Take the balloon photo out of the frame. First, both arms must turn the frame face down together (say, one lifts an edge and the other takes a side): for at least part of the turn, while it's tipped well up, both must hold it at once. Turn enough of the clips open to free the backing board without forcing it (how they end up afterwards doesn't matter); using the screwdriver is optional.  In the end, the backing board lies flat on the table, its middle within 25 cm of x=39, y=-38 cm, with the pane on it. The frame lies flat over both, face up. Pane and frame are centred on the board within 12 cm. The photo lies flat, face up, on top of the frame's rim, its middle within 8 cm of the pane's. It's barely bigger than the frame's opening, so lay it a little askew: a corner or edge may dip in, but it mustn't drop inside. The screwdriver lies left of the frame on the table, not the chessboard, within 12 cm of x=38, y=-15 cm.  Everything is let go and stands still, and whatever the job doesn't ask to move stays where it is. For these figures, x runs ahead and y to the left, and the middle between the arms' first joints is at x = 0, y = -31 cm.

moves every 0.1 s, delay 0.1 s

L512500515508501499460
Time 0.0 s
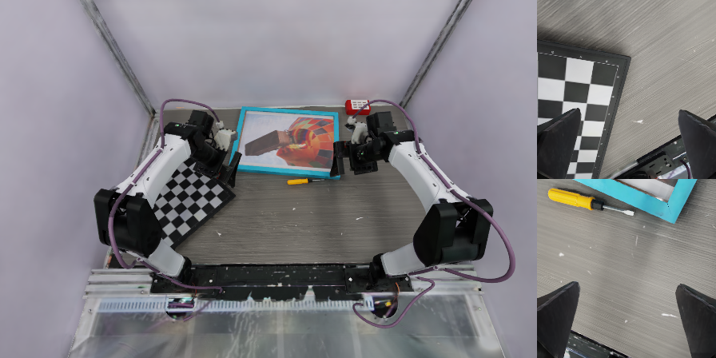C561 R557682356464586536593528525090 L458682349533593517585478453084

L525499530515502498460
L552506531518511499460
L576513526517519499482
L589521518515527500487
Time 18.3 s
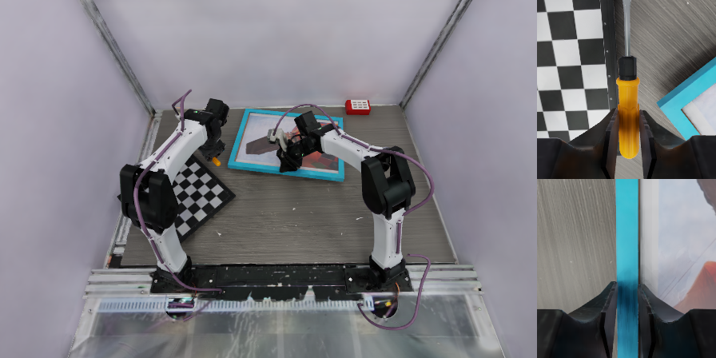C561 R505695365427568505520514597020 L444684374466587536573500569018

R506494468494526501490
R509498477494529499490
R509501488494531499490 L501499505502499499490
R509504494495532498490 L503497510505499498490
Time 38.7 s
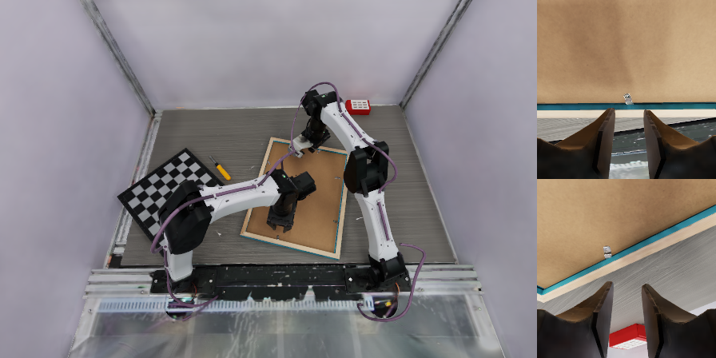C561 R542701400496600508429492570027 L504703314502600507597499476027

R502511481491498495500
R501511482492498495500
R501511482492498495500
R501511483492498496500
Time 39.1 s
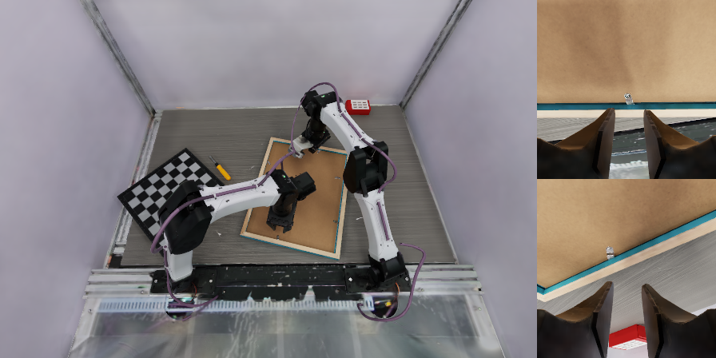C561 R542701399498600506428494569027 L504703314502600507597499476027

R502510486493499497500
R504509490494500498500
R504506494497500498500
R502502497
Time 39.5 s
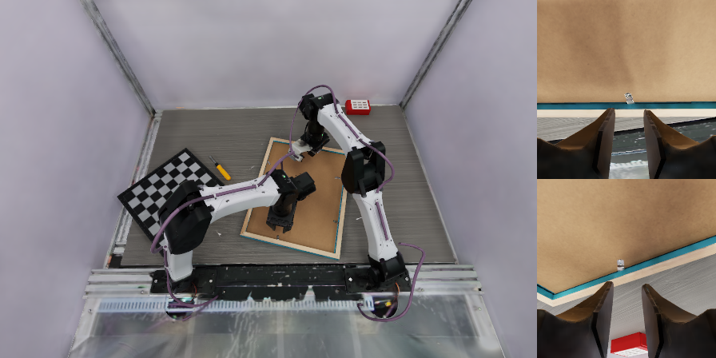C561 R542704396500600500427500568027 L504703314502600507597500476027

R501500500
R500497502
R499496503
R499496503
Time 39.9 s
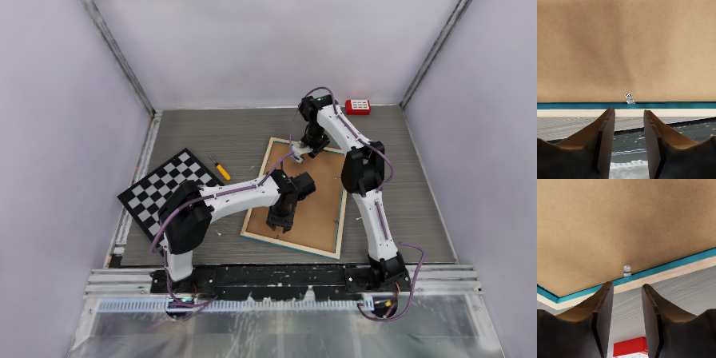C561 R542704395501600499427501568027 L504703314502600507597500476027

R499496503
R499496503
R499496503
R499496502
R499496502
R500496501
R500496501
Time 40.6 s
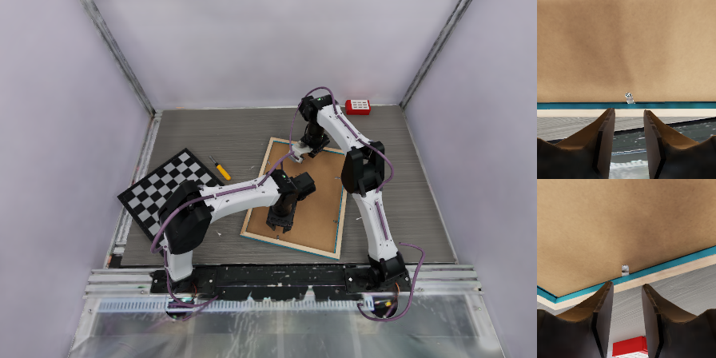C561 R542704396501600500427501568027 L504703314502600507597500476027

R500496500
R497500502503500502500 L505506501501491497500
R495504505506501503500 L509511502502482495500
R495511505505500503500 L507518499502484495500
R495515508505501503500 L507520499502488496500
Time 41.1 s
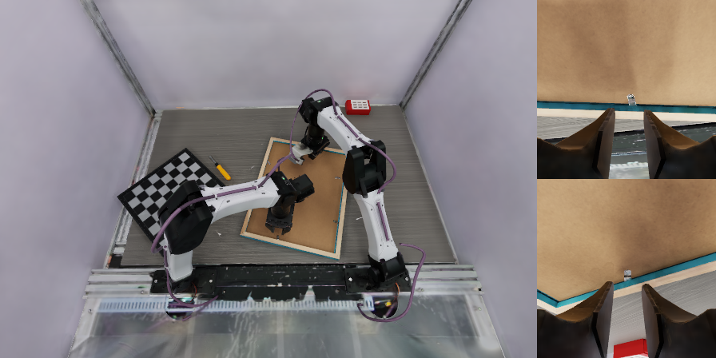C561 R543707395501600501427500568027 L503706313500600505599501486027

R498519504502500501500 L505518498502494497500
R501524496498500500500 L503516496501497499500
R503517496 L503511498
R503512499 L504507500
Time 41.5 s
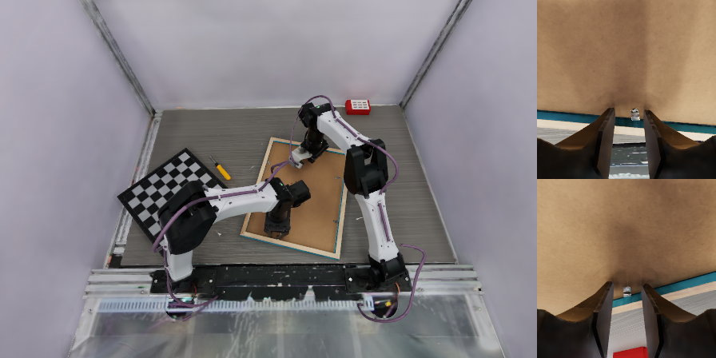C561 R543711395500600502427499568027 L501711312500600505600501491027

R504512501 L504507500
R505512502 L504506500
R504512501 L504506500
R504512500497500500500 L505506501
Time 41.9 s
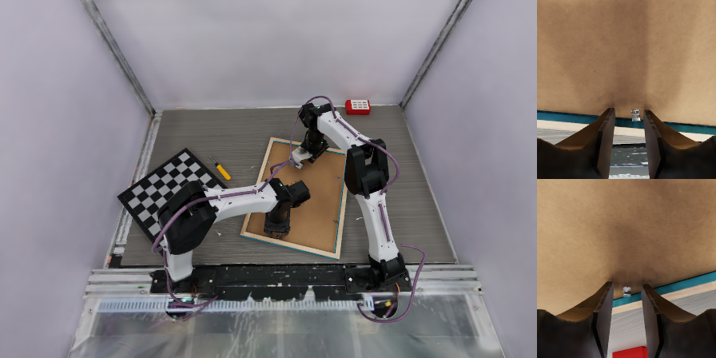C561 R542711395500600502426498568027 L501711312500600505600501491027

R504512501497501500473 L505507500501499499473
R504512502497501500473 L504507499501499499473
R507513500496506499484 L500507499501504501484
R508513498495511499494 L496507497501509502493
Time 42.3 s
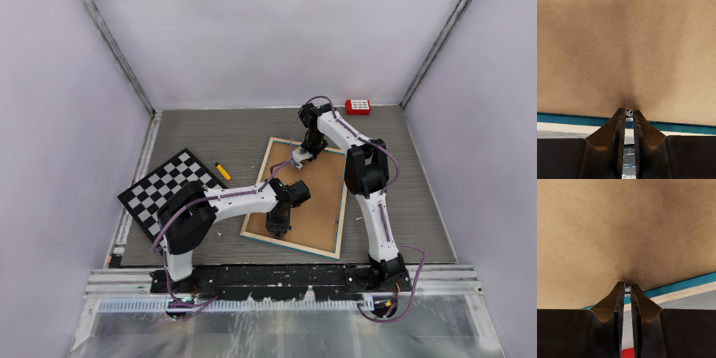C561 R543711395500600502426499568007 L503711312502600505600498492007

R510513493493523498494 L495507498501520502493
R512513488492534497494 L495507498501530503493
R508513495496546499494 L495507499501540503493
R504513503499553501494 L495507499502547504493
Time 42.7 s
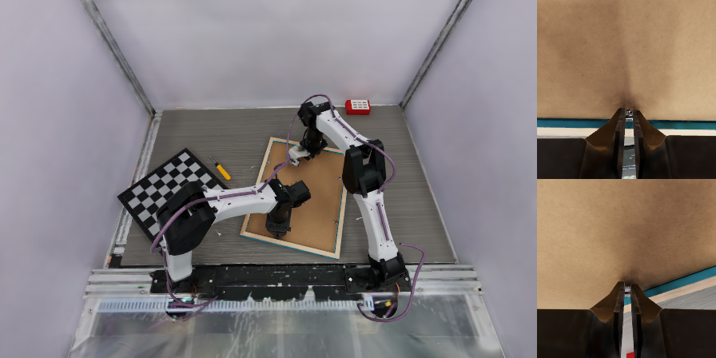C561 R543711395500600501446499584007 L503711312506600506596496471007

R502513506501554503494 L495507499502552504493
R501513508503553504494 L495507500502554505493
R502513505503545504494 L495507500502556505493
R503513505502538503494 L495508501502557506493
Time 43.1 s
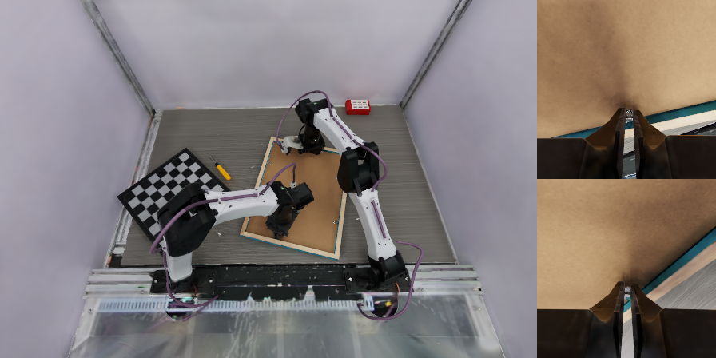C561 R543711396499600503481496598007 L503711311509599505577496437007

R503513505501529503494 L496508501502557506493
R503513505501522503494 L497508502502557506493
R506513497498516501494 L497508503502556506493
R508513490494512499494 L497508503502556505493
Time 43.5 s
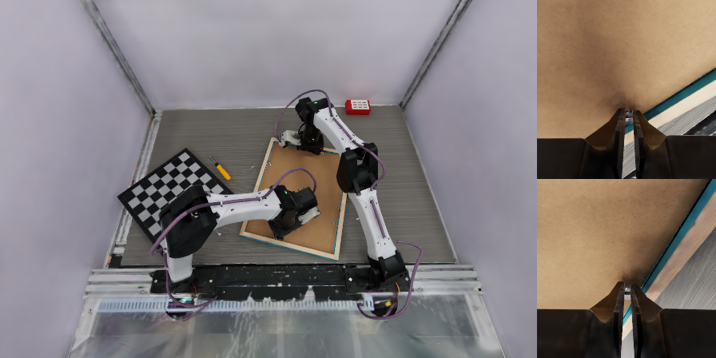C561 R543711396499600505500495600007 L503711310510599502538498408007

R507505493495510500514 L497508503502553505493
R505497498497508501510 L497508503502550505493
R504482501501507502509 L496508503502542505493
R502471503504506503500 L496508503502535505493
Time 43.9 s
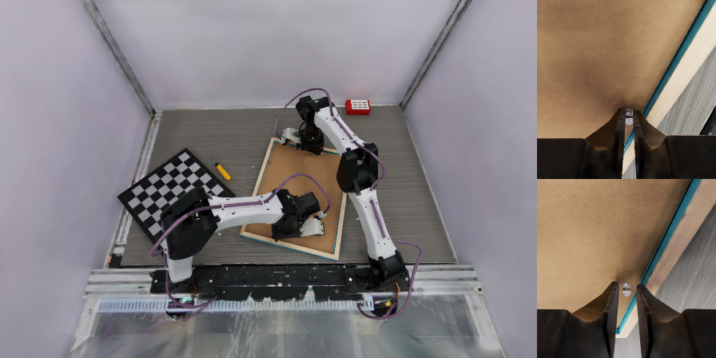C561 R543707397498600508504493600017 L503711310510599498492499400007

R503481501502505502500 L496508503502526504493
R503483502502504502500 L496508503501519504493
R502486502502504502500 L492507502500513505493
R503492500501504502500 L488507500499510507493
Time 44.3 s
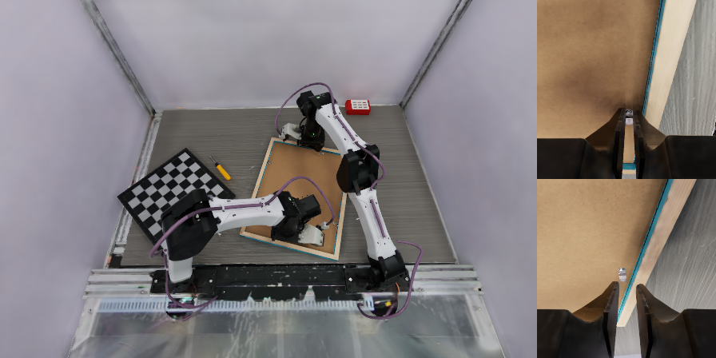C561 R543704397498600509505491599017 L503711310509600497478499402007

R503495500500504502500 L481501497498508510514
R503495500501504502500 L474495494497506513509
R502495501501504502500 L487481499499505507508
R501496501501502502500 L503467504501504500500
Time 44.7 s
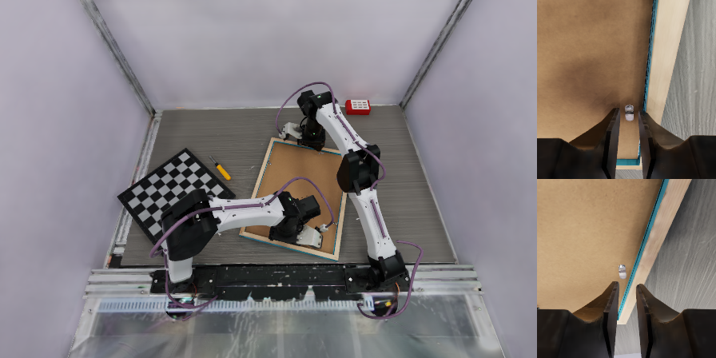C561 R544703397498600509507491599017 L500710310504600498475499403016

R499497502 L508468504501504497500
R498500501 L510473505501504496500
R497501501 L504481502501504498500
R498501500 L502484501500504499500
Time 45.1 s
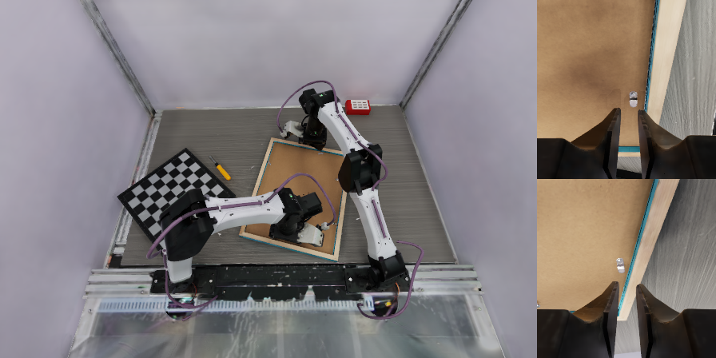C561 R544702397497600509508491599017 L501706310505600498475500403016

L504485502500503498500
L505485502501503498500
L505487502501503497500
L503490501500502498500
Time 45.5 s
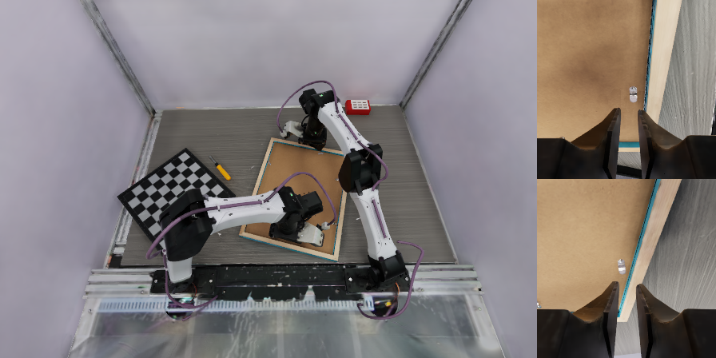C561 R544702397496600509508491599017 L502704311506600499473500404016

L501495500
hold
hold
L500502499
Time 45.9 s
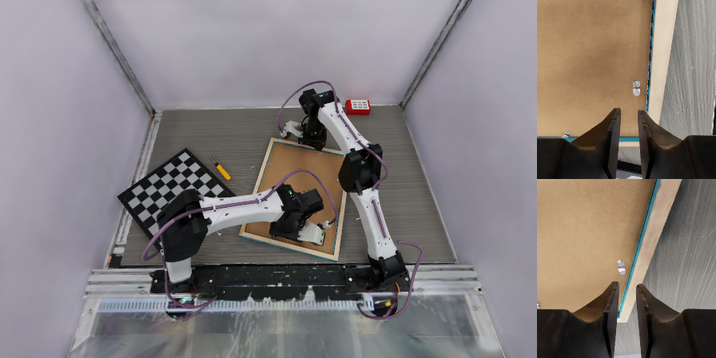C561 R544703397496600509508491599017 L503702311506600499472501404016

L500502499
L500502499
L500502499
L500502500
L500502500
L500502500
L500502500
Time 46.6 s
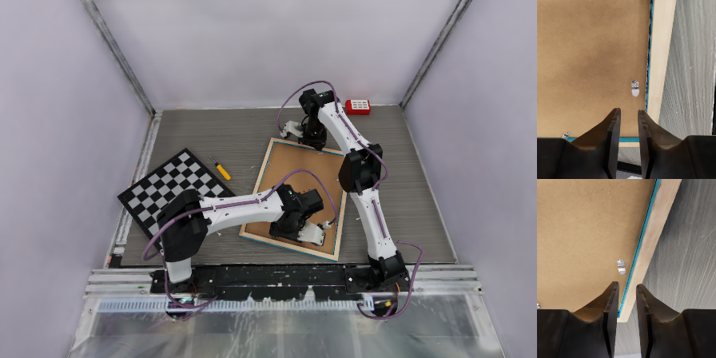C561 R544703397496600509508491599017 L503702311507600498472500404016

L490495517500504501511
L479488534500508501511
L470488555501506500508
L466489569502502499500
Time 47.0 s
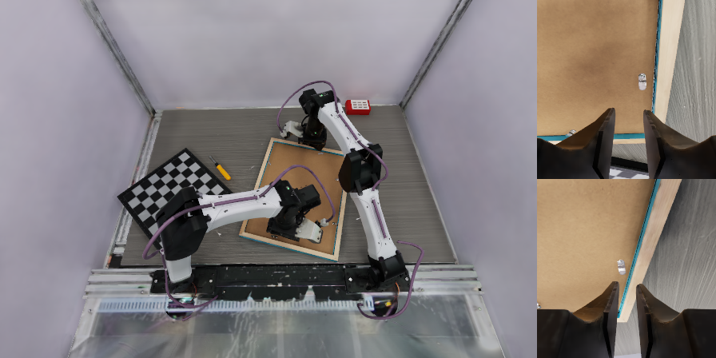C561 R544703397496600509508491599017 L498701318506600497470499405026

L469495567503499498500
L473501559503498498500
L480509537500499500500
L485516520498500502500
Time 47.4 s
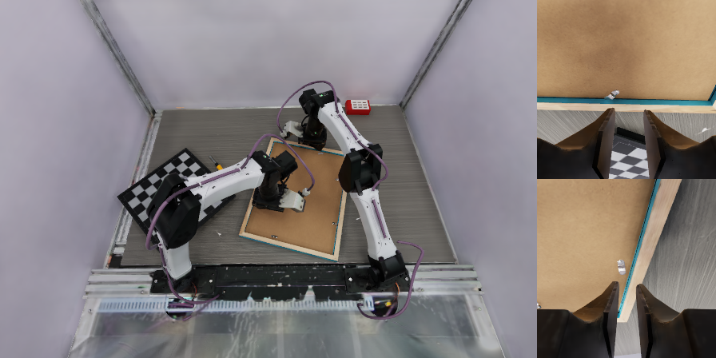C561 R544703397496600509508491599017 L487699338508600501477503403026

L494515507498502502500
L499511502498502501500
L501508501
L500508500
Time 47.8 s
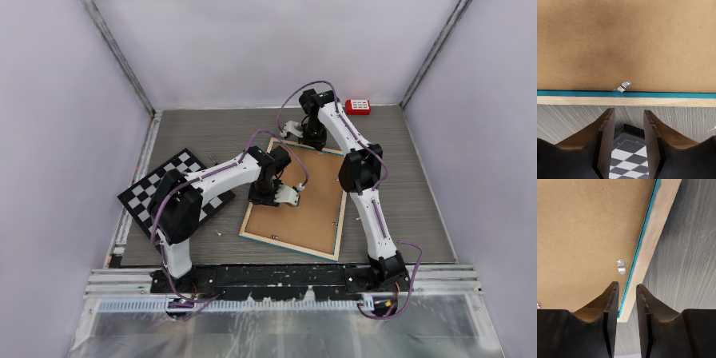C561 R544703397496600509508491599017 L486701339507600499476501403026

L501508500
L500508500
L500508500
L500505500
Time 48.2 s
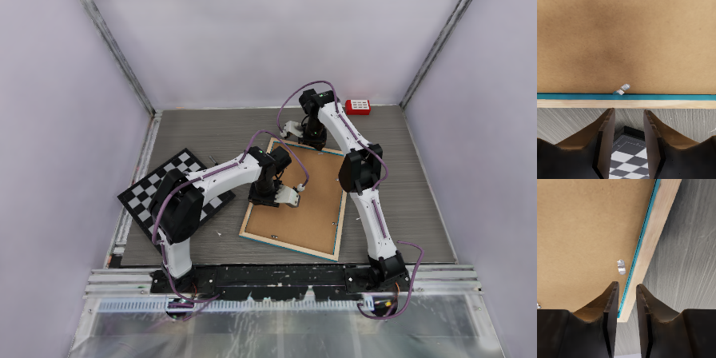C561 R544703397496600509508491599017 L486702339507600498475500403026

L500503499
hold
hold
L498501499
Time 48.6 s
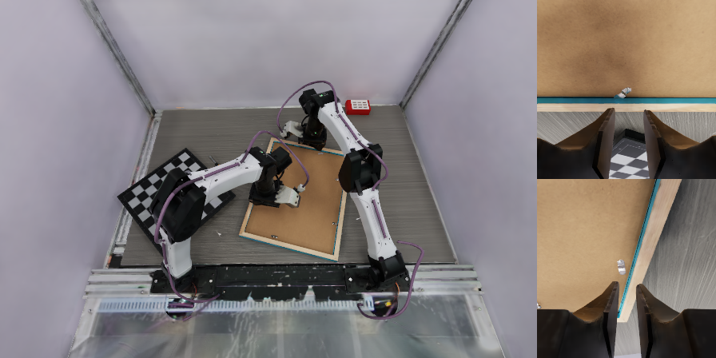C561 R544703397496600509508491599017 L486703340507600498475500403026

L498501499
L498501499
L499501498
L499501498
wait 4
L503502502501524500500
L506504504502548500500
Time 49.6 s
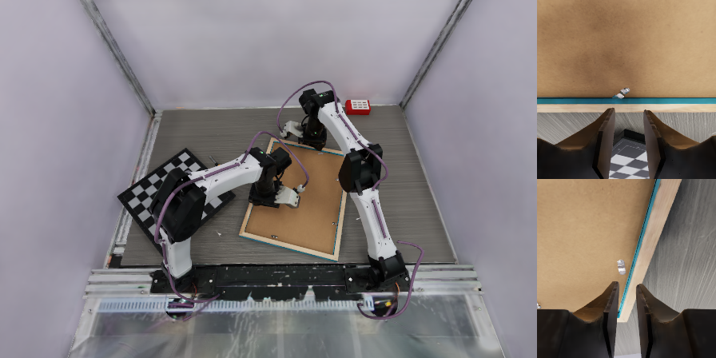C561 R544703397496600509508491599017 L486703340506600498473500404026

L509506506504551499500
L513505507506545497500
L511510506505529497500
L507514504503518497500
